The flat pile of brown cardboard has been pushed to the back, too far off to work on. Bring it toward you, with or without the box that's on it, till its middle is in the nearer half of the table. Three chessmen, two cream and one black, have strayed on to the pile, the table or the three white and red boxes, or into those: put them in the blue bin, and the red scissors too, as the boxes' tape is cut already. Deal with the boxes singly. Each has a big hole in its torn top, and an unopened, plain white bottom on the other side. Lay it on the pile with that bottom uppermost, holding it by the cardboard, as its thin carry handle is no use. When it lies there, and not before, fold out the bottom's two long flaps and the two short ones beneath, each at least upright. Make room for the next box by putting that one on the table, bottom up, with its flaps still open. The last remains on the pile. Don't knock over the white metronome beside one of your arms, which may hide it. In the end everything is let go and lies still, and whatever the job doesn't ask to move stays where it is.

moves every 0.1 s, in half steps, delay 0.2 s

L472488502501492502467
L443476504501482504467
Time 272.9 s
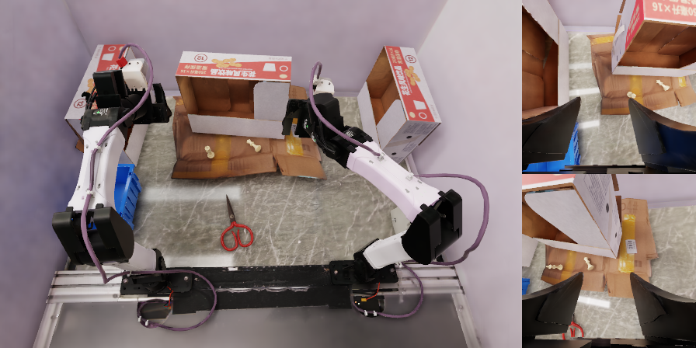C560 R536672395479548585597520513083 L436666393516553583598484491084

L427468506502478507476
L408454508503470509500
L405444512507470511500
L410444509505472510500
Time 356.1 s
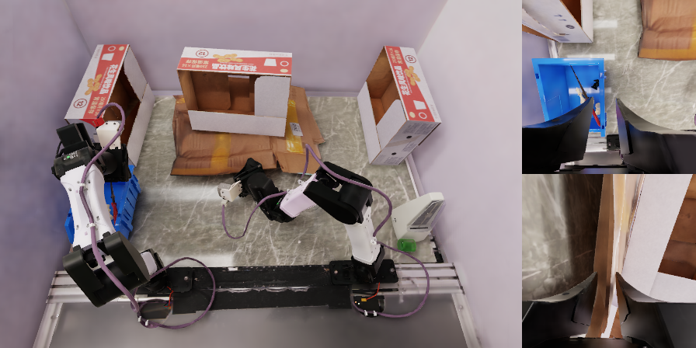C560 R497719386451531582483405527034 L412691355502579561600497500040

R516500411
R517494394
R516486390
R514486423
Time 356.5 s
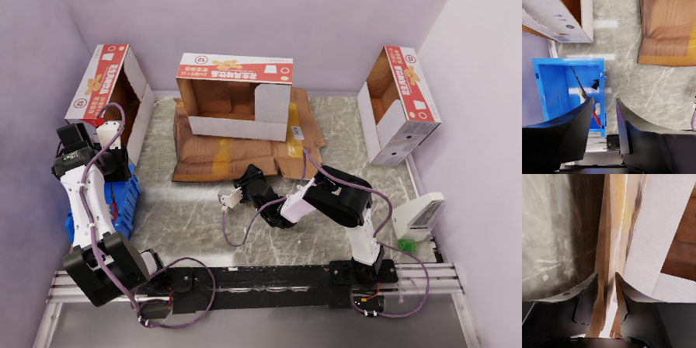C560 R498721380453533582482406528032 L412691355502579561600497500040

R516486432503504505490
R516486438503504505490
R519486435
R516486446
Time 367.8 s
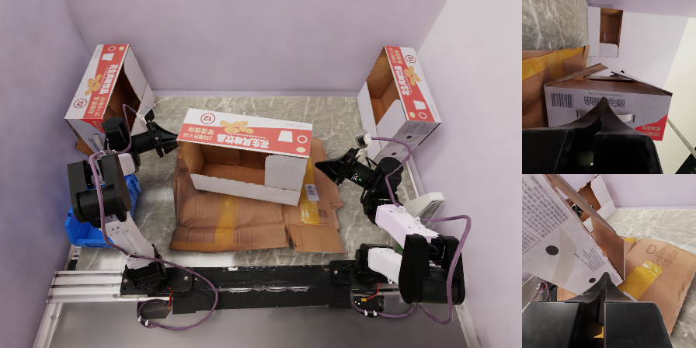C560 R549687369419505558551554567000 L454685385587504550502400505000

R495478476365488598500
R495480476401488573500
R497486474438488546500
R499488475472490523500
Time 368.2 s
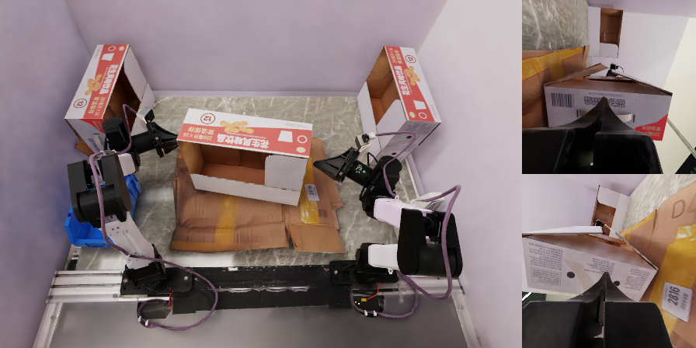C560 R548687369417503556515598516000 L454685385587504550502400505000

R499494475488490511500
R501502475492490506500
R500504477495490503500
R500506479498492501500
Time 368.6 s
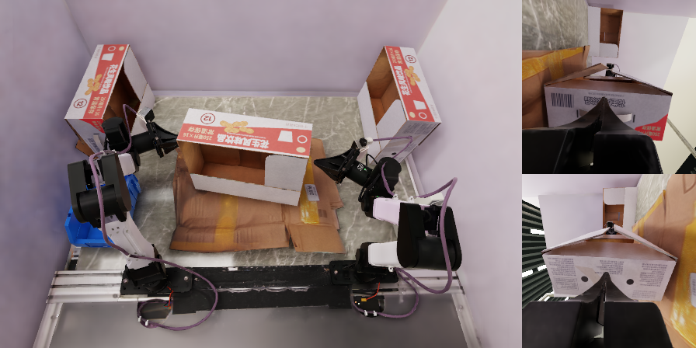C560 R547684368416501555500600499000 L454685385587504550502400505000

R498502485
R498502491
hold
hold
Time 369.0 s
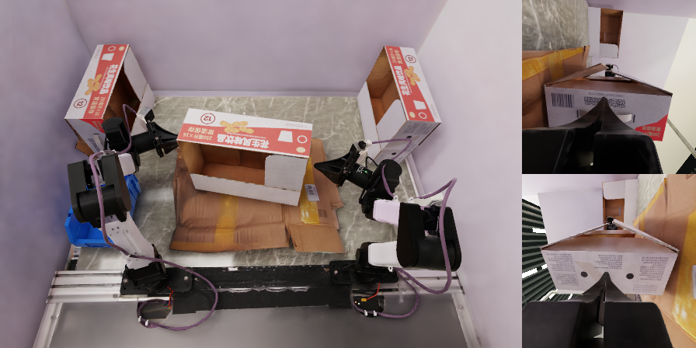C560 R547685365414501552499600496000 L453685385586504550502400505000

hold
hold
R487504496 L511506491
R476508491 L522510482
R476508491 L522510482
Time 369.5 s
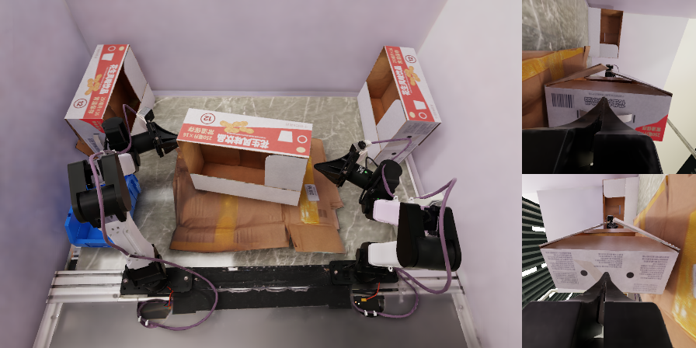C560 R547685365414501551499600497000 L453685385586504550502400505000

R473506492 L524500482504498501500
R479504500 L519490487508498502500
R477504500504504499500 L519486485510498503500
R481504501 L519480487510498503500
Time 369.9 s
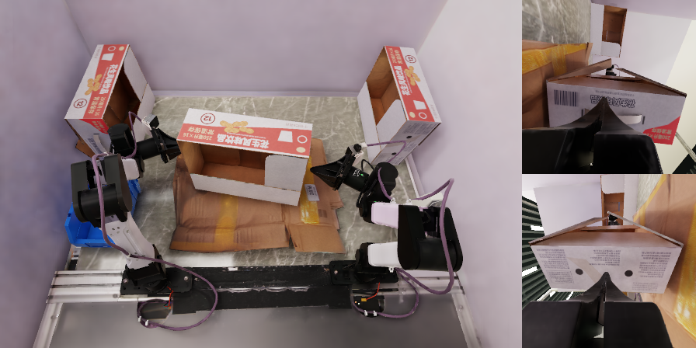C560 R544687362413501550499600495000 L457689382586506550501400509000

R485502502 L518474489512498503500
R487502502 L517474491512498503500
R486502504 L517474491510498503500
R487502502 L520474489508502502500
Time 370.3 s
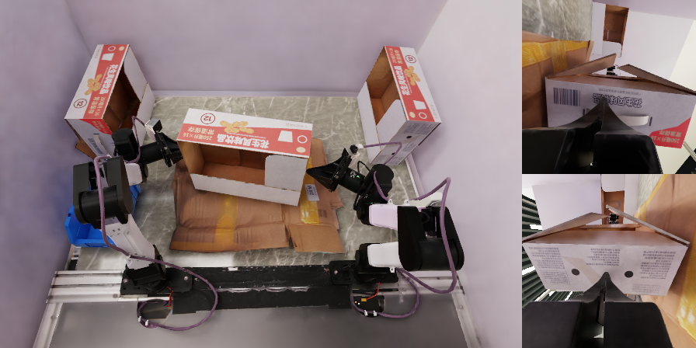C560 R542687361413501549499600496000 L459690380586506551501400509000

R491500503 L518476489508504500500
R493502504 L518476489508506500500
R491500502 L516476488508506500500
R491500502 L516476488508508500500
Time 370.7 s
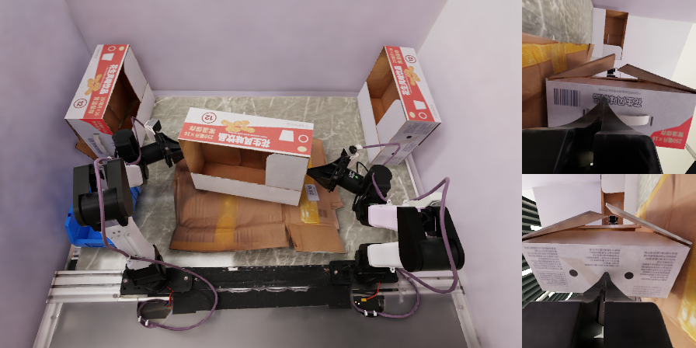C560 R541687362414501550499600496000 L459690380584506554502400509000

R491500502 L517476486508508500500
R492502500 L517476486508510500500
R492502498 L517478484506510500500
R492502498 L517480484506512500500
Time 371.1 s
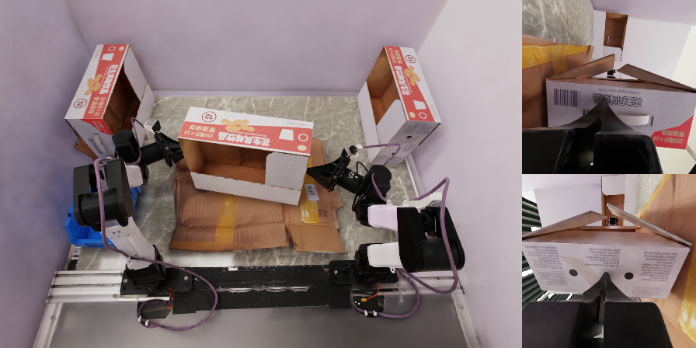C560 R541687362414501552499600496000 L459690381583507555503400508000

R491502495 L517486484504512499500
R491500495501494498500 L517490484502512499500
R491500495501494498500 L517492484502512499500
R491500495501494498500 L517492484502512499500
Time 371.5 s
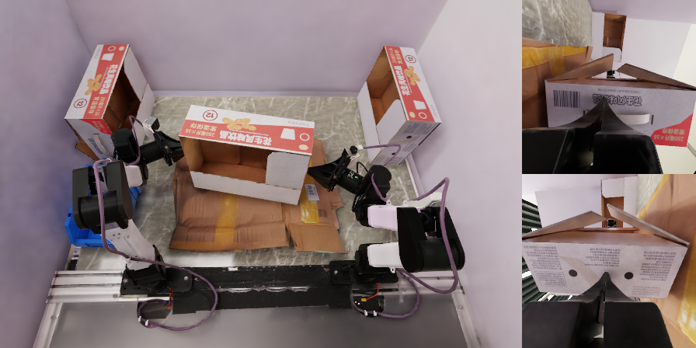C560 R541687363415501553499600496000 L459688381583506556503400506000

R491500495501494498500 L517492484502512499500
R491500495501494498500 L517492484502512499500
R491500495501494498500 L517492484502512499500
R491500495501494498500 L517492484502512499500
R491500495501494498500 L517492484502512499500
R491500495501494498500 L517492484502512499500
R491500495501494498500 L517492484501512498500
R488482490 L517480484502512499500
R487466486501496498500 L517468484502514499500
R487436488 L517438484501514498500
R488414492 L517414486501514498500
R489418501506494493500 L519408487512514503500
R493436504512494489500 L519412485520514510500
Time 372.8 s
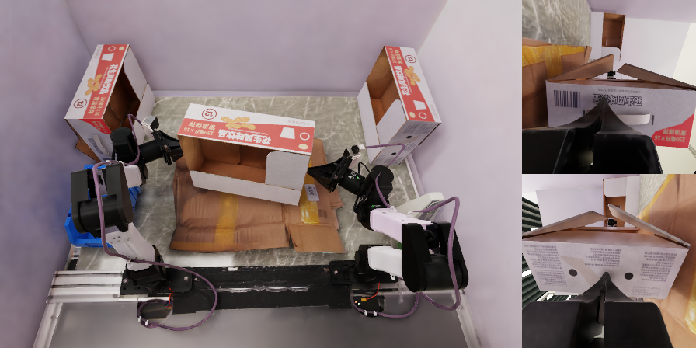C560 R541682361415500553499600498000 L459685380583506556503400506000

R497468503518494480500 L522438482530512517500
R499486502524492476500 L525454478537512521500
R502488501531492474500 L526460474545514526500
R501480496540488472500 L529462473550514529500
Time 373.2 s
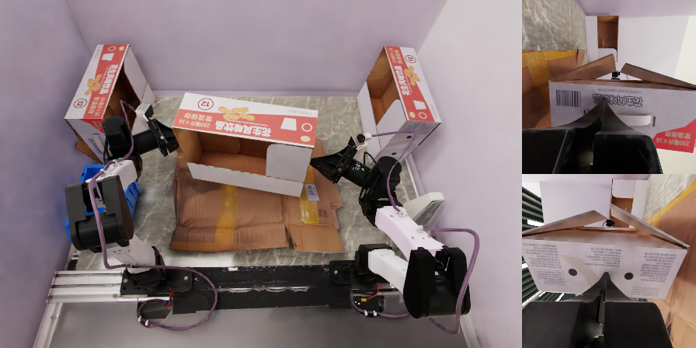C560 R541673361416499554504600507000 L459674380582505557509400496000

R500476492544486471500 L531462474551514532500
R500474487548482472500 L530464476553512532500
R498474485548482472500 L530466476553512532500
R497474482548480472500 L530468476551512532500
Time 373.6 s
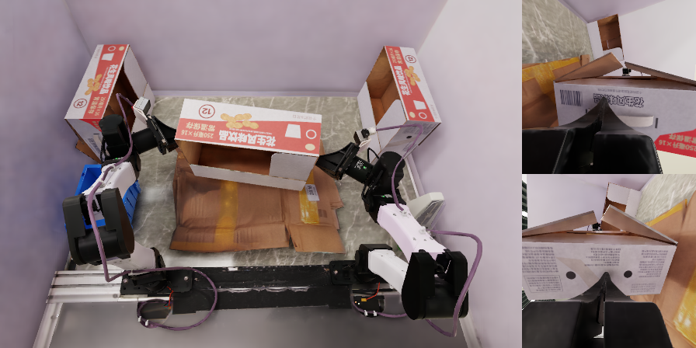C560 R543673363417502555517596521000 L461671377581504559523406476000

R497474482550480473500 L529474473551512534500
R497472482550478473500 L529478473549512533500
R497476482552478474500 L529486471546512534500
R497476482552478474500 L529492471544512534500
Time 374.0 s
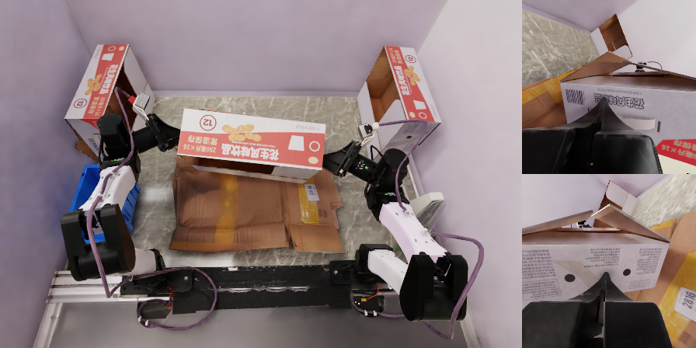C560 R545673364416503554529587540000 L462667375580503560538420453000

R497478482552478474500 L527500471542510533500
R497476482552478474500 L527506471540510533500
R497476482553480476500 L526514470540508533500
R497476480553480476500 L525516472538508532500
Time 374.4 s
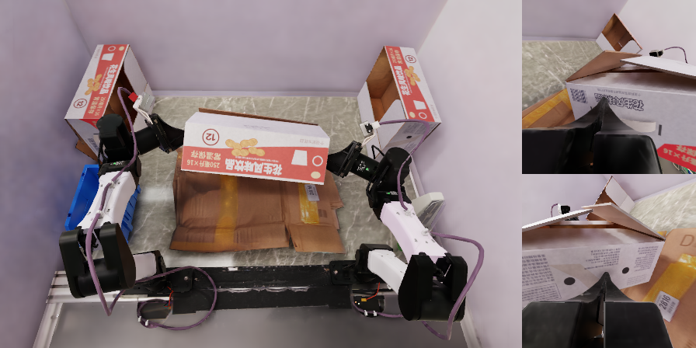C560 R546674364414504551538573557000 L464664372579502561551443436000

R497480480553480476500 L525520472538508534500
R497484480555478477500 L525520472538508534500
R497488480553478476500 L525522472537508536500
R497494480553478476500 L523526471537508536500
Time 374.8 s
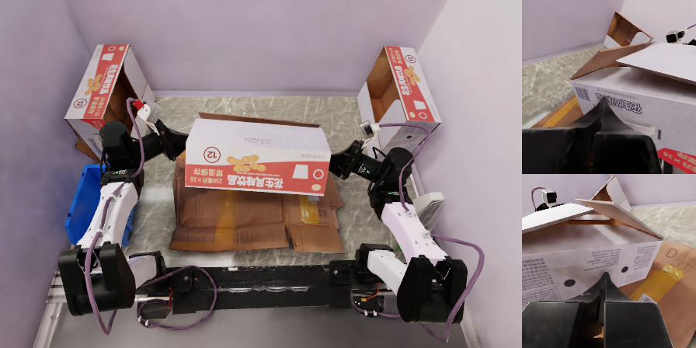C560 R547674364414504550544554572000 L466665369578501563560469426000

R497498480553478476500 L522528475537508536500
R495502480553478476500 L519532477538508534500
R494510479553478476500 L518538480537506536500
R491516481554476478500 L515540484537506536500
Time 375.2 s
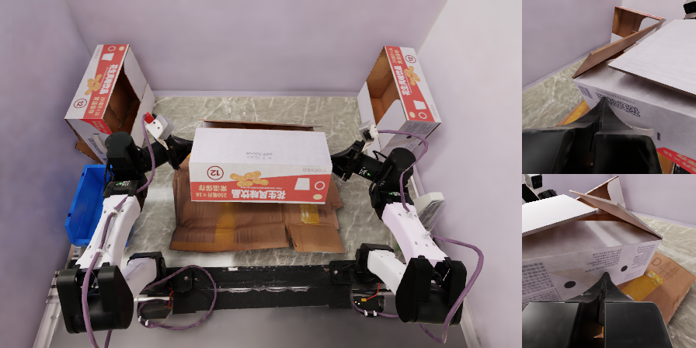C560 R549675365413503549547532582000 L467668366577502563563496423000

R491520483554476478500 L514538487541506537500
R488522484556476479500 L512538489543506538500
R487522488557476477500 L511538491545506538500
R487520488557476477500 L511532493547506539500
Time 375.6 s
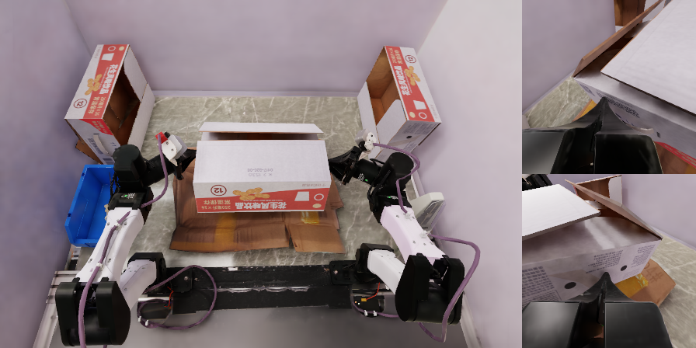C560 R550679365412503548548509588000 L468675363576504564562521425000

R487516488557476477500 L508524494549506539500
R485516487556476479500 L507520496551506540500
R484520485554476478500 L505518497553506541500
R482522484554476478500 L504516499553504541500
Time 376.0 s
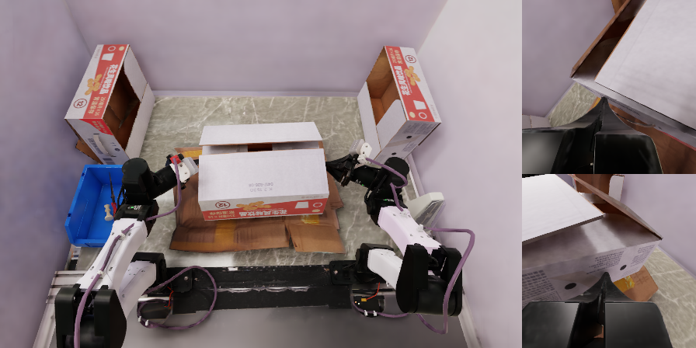C560 R550683366411502546546483588000 L469683361576507564555546430000

R482528482542476483500 L503522503542504529500
R480536482530478490500 L500526506532502520500
R479546479518478495500 L500532508522502511500
R482550478513480498500 L501534511517502505500
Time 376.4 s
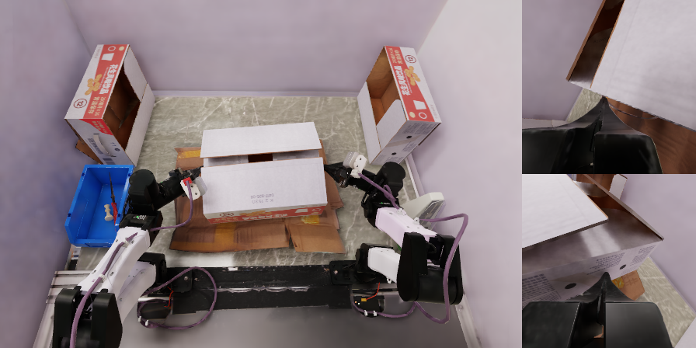C560 R550688367411502545541462583000 L469690359576509564544565438000

R502524486513480498500 L479518515514502502500
R524498497513482498500 L459500519515502500500
R526480491501486490530 L455482518499502502530
R524468490491492481530 L458480517482500503530
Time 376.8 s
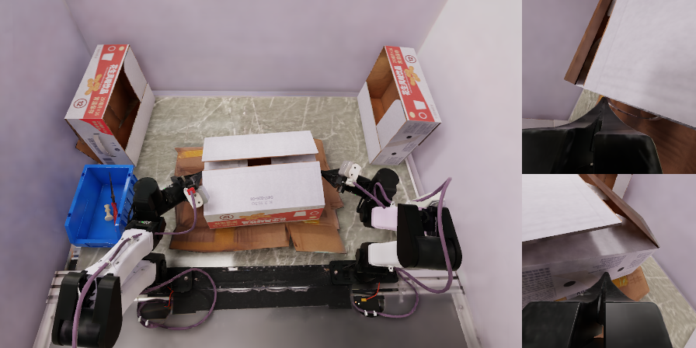C560 R550696367409502542538459583000 L468696360577508564542570442000

R511456484479500471526 L474470517465502506526
R505468474464506466500 L479464521452500507500
R503490468443512460500 L478478518439496507500
R501488461434516454500 L476500512429492506500
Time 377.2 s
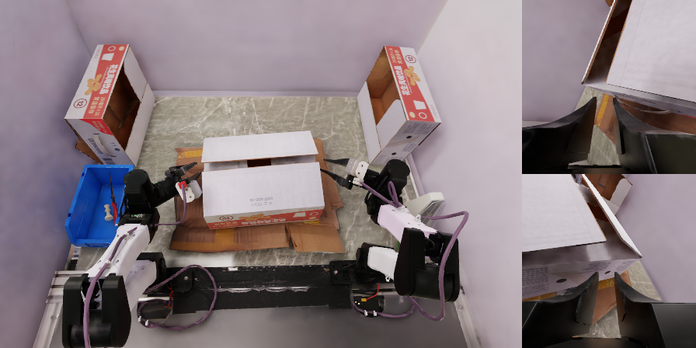C560 R553686367408504540532447578030 L465690361579510561539568438030

R501474452436520448500 L476512505425492507500
R502466442436520441500 L476512505424492509500
R507468435433522437500 L476508503426492511500
R512474431431524436500 L474502503428490512500
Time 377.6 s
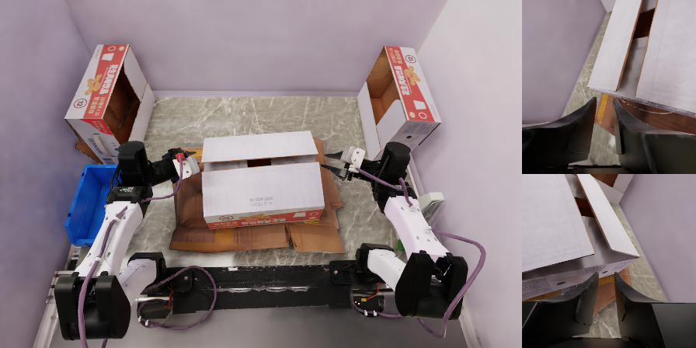C560 R552681368412519543530453583030 L465682364580526555536553423030

R519500437403540467500 L476512497408472485500
R525528449376558503500 L478522489390452461500
R530560463354578534500 L479530486373432442500
R521552471347588553500 L480524490364420431500
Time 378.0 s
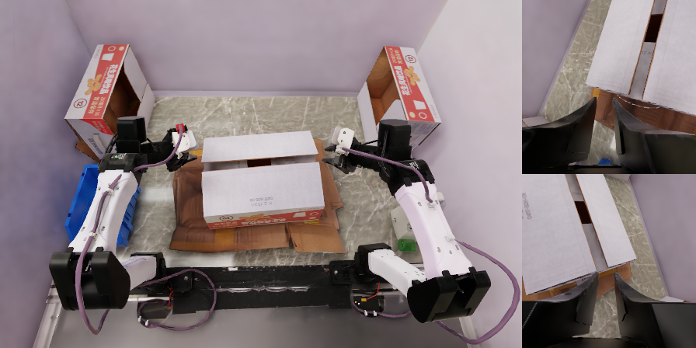C560 R550670364422545543529464589030 L464679365578541547539526412030

R511520478354594563500 L477510501363412426500
R501494482361596568500 L479500506364408422500
R498486485363596570500 L484494506366408419500
R493484488363594574500 L486488506366408417500
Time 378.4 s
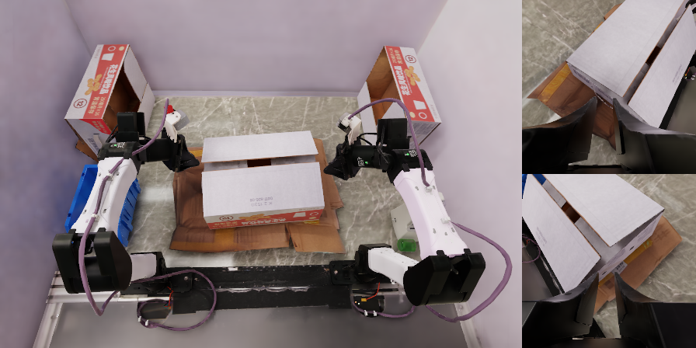C560 R554681361428558539563529572030 L465682362576546545563462432030

R491480489397568559500 L487488509402432438500
R489480488431542542500 L487492509435456458500
R487486486459520527500 L487498509463476477500
R489488486473510519500 L485500508477484487500
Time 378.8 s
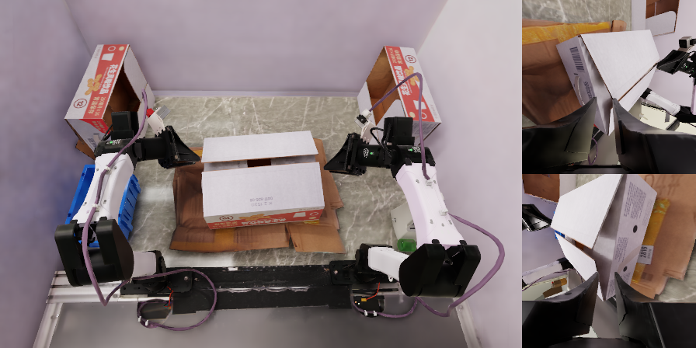C560 R555681360429559539569571517030 L465679363573548548559420488030

R493492488478504517500 L483504509484488491500
R493492488483502514500 L483506509487490494500
R495494490486500511500 L483506508491494495500
R497496495492500506500 L490502505494496498500
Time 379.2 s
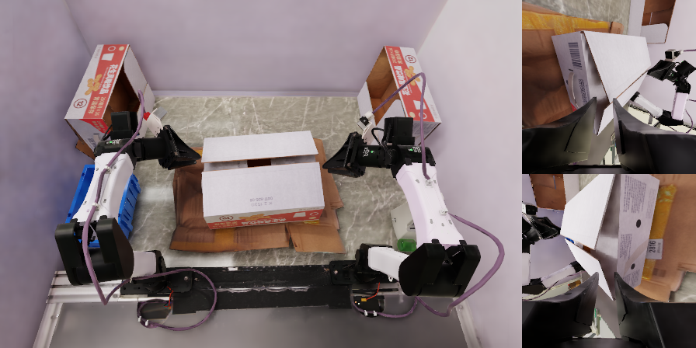C560 R554680359428558538564576505030 L465678363573548549554416500030

R499496498 L495496503
R502494501 L499492502
R501494502 L499492504
R501494502 L499494504
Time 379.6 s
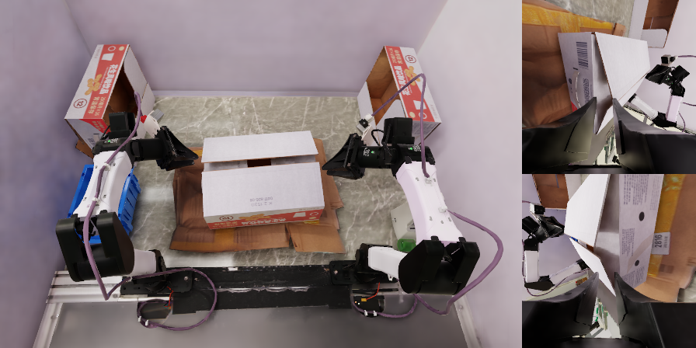C560 R553680357426558534561579500030 L463680364573549548553415507030

R501496504 L499496502
hold
hold
hold
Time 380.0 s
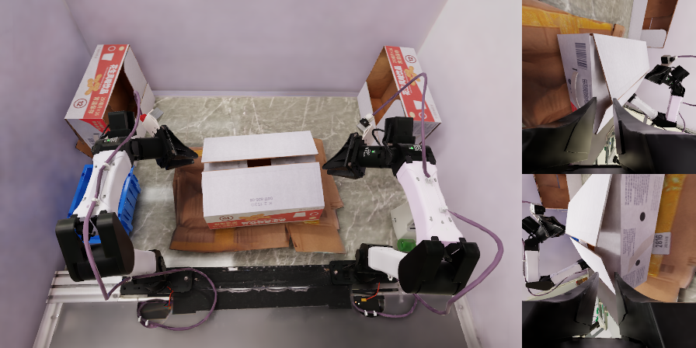C560 R553679357426557535561579500030 L463679364573549548553415506030

hold
L502474494503502505500
L506448487503504509500
L519430487501506517500
L532430484498508522500
L557456492487510530500
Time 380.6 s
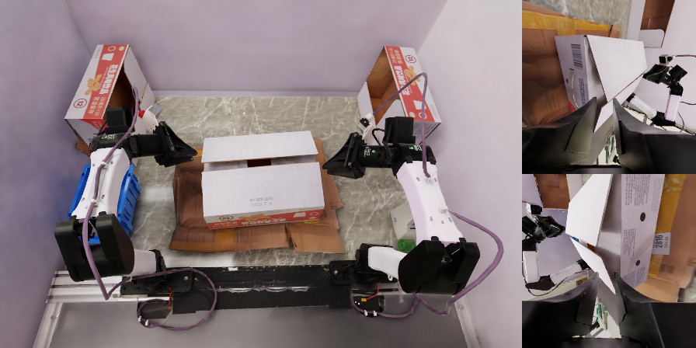C560 R553679358426557535561579500030 L463674365573548549554416504030

L570482504480508534500
L568508516473504536500
L567526520471498533520
L567530522474496532520
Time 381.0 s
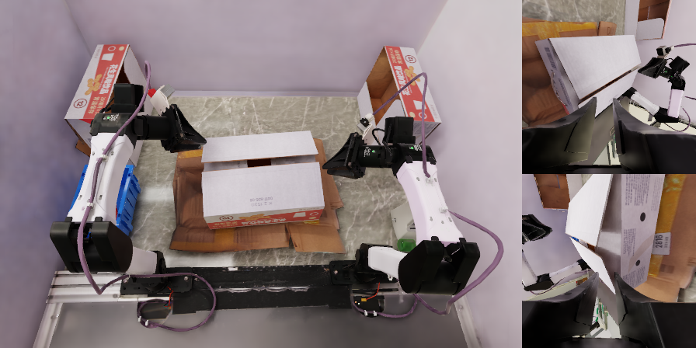C560 R553679358426557535561579500030 L473661365572555544562422496030

L546528514482494526515
L547536512486492519500
L547548510492488514500
L551554511493488510500
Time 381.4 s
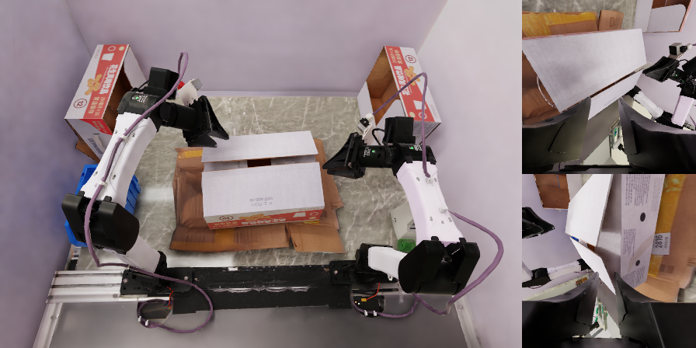C560 R553679358426557535561579500030 L485663367566566535571429499050

L556564514495492509500
L534572518496490507500
L517574522498490508500
L507574519498490506500
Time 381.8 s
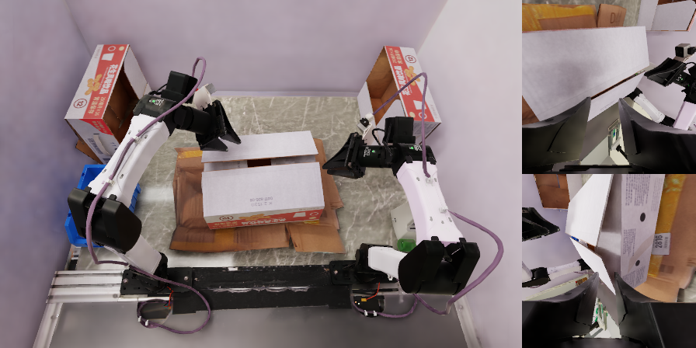C560 R554679358426557535561579501030 L492667367564569534573431501050

L505570518501492504500
L506568514503494505500
L507566512503494505500
L505564512503494505500
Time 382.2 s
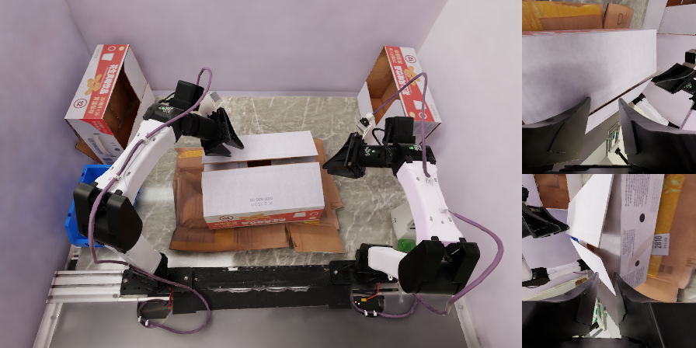C560 R554679358426557535561579501030 L493675368563570534573432504050

L505560510503496505500
L506550508503496505500
R493496496502498499500 L504536507503496505500
R485494494505496497500 L505530506503496505500
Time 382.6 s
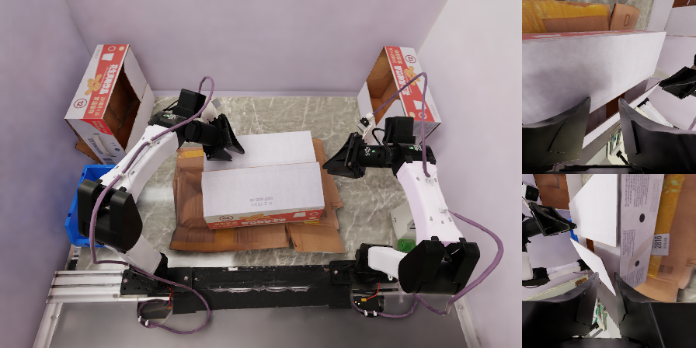C560 R554679358426557535561579501030 L494682369563570534573432505050

R481492492507494496500 L503528503500496506500
R481490492507494498500 L502530501498496506500
R485494494506498500500 L502530499498496506500
R487498494 L502530499498496506500
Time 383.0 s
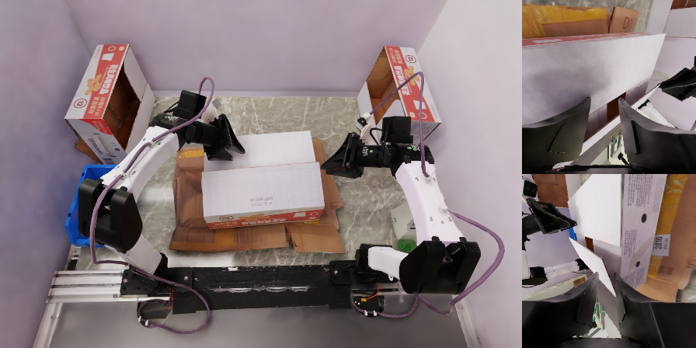C560 R552679358426558534563578503030 L494683370563569535573431503050

R485504494 L501526496496496505500
R486508492 L498526493496496507500
R492514491 L494524492493498508500
R495514490494502500500 L492524491493498508500
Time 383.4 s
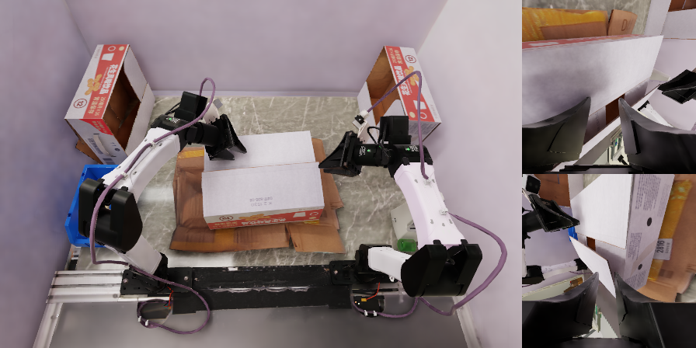C560 R550678358426557536563577508030 L495683371564567537572430503050

R497512489494502500500 L492524491491498508500
R497512489494502500500 L492522491491498508500
R497512489493502502500 L492522491491500508500
R497510489495502503500 L492522491492500506500
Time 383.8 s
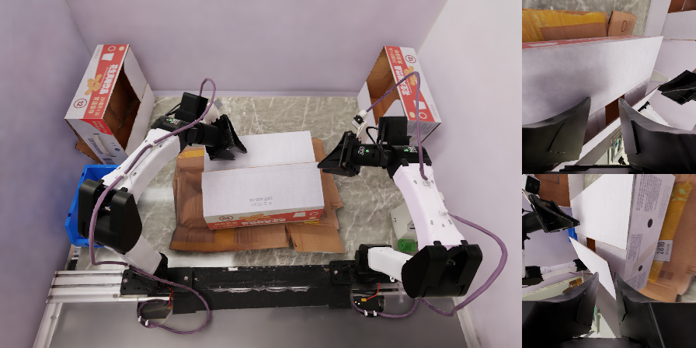C560 R550679358426557536563577508030 L495683371564567538572431503050

R497506491 L492522491492500506500
R497500495 L492522491492500506500
L492522491492500506500
L492522491492500506500
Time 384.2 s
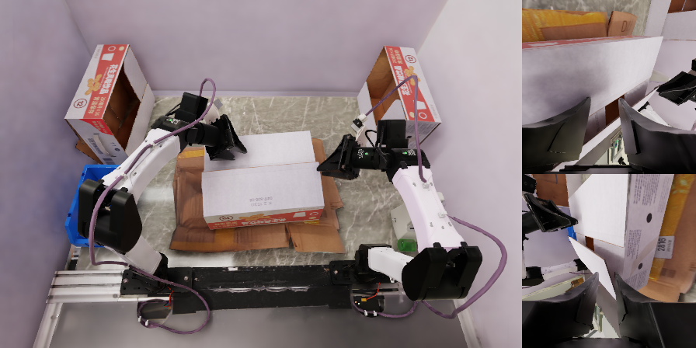C560 R550680357426557535563578506030 L495683371563567538572431503050

L492522491491500508500
L492524491491500508500
L492522491492500506500
R496506501 L492522491492500506500
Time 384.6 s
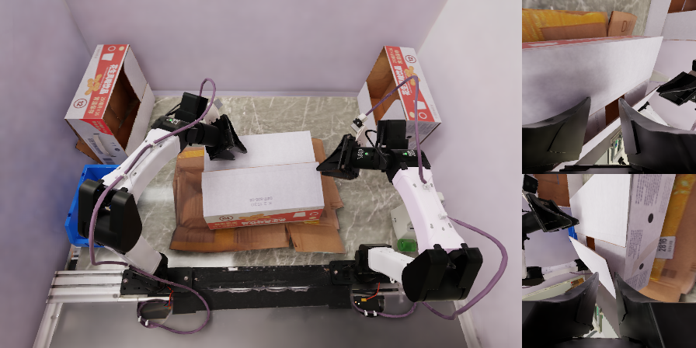C560 R549680357426557536563578506030 L495683371563567538572431503050

R492512500 L492522491492500506500
R487516500 L492522491492500506500
R487518500 L493522489492500506500
R491508503 L492522491492500506500
R496502505 L492522491492500506500
R496490505 L492522491491500508500
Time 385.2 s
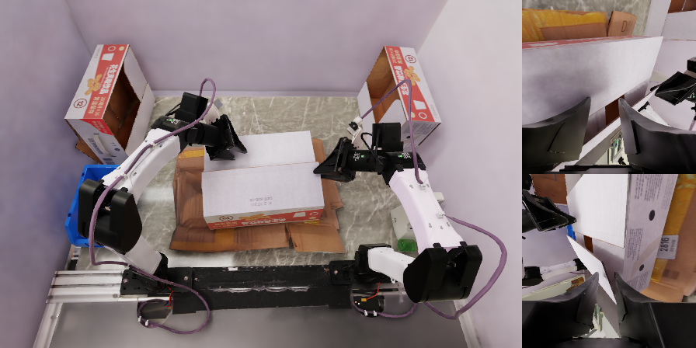C560 R548683356425557534562578505030 L495683371563567538572431503050

R495486503 L492522491491500508500
R491482502 L492522491491500508500
R489476501 L492522491492500506500
R491468503 L492522491491500508500
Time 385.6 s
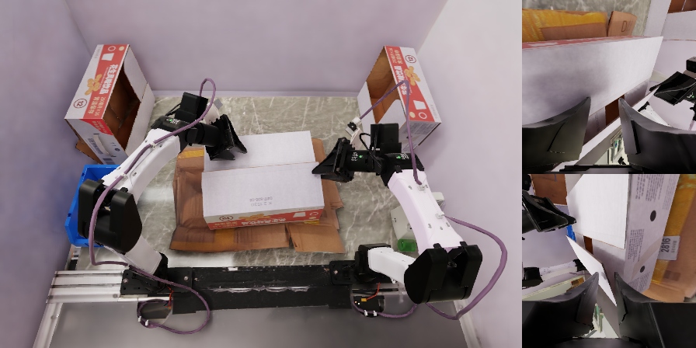C560 R547683356425557534562578505030 L495683371563567538572431503050

R493458504 L492522491491500508500
R494450507 L492522491492500506500
R495450503 L492522491492500506500
R496464499 L492524491491500508500
